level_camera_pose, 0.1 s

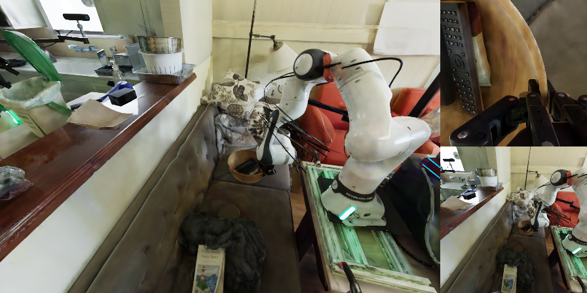R 279 806 756, -9 99 10, 58 13 -81, 10. Camera 980, 1 62 79, 100 -1 0
R570702439491599510558513419010

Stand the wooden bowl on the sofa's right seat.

R576700451491599513555516418000
